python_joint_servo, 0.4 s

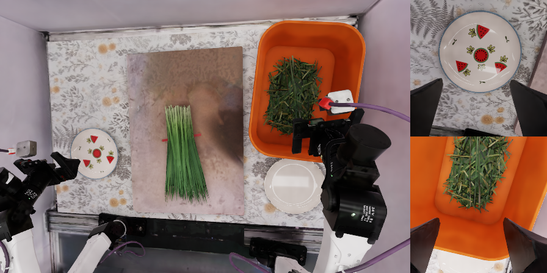R joints -3 112 121 -61 -11 -13, 473 -301 247, 61 16 -78, 25 -97 0, 87. L joints 29 75 67 -49 6 10, 273 441 173, 53 16 -83, 30 -95 0, 87. Camera 477 -119 872, -10 14 -99, 9 -98 -15
right.servo_j([-0.052, 1.955, 2.111, -1.066, -0.192, -0.221])
right.gripper.move(0.087)
left.servo_j([0.498, 1.303, 1.175, -0.862, 0.111, 0.170])
left.gripper.move(0.087)

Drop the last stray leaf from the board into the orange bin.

finish()
